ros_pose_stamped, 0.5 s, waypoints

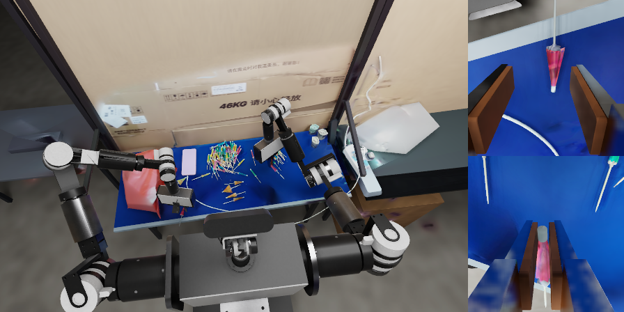R 477 -199 101, -17 -10 -98, 54 -84 -1, 7. L 315 224 73, -3 1 -100, 24 97 1, 34. Camera -160 13 1218, 53 -3 -85, -11 -99 -3
right_pose: {position: {x: 0.4771, y: -0.1988, z: 0.1011}, orientation: {x: 0.954, y: 0.282, z: -0.096, w: 0.023}}
right_gripper: {position: 0.0065}
left_pose: {position: {x: 0.3154, y: 0.2245, z: 0.0731}, orientation: {x: -0.122, y: -0.992, z: -0.005, w: 0.018}}
left_gripper: {position: 0.0340}

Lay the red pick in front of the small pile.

right_pose: {position: {x: 0.4387, y: -0.2751, z: 0.0411}, orientation: {x: 0.935, y: 0.339, z: -0.101, w: 0.036}}
right_gripper: {position: 0.0052}
left_pose: {position: {x: 0.3105, y: 0.2351, z: 0.0711}, orientation: {x: -0.108, y: -0.994, z: -0.004, w: 0.026}}
left_gripper: {position: 0.0341}
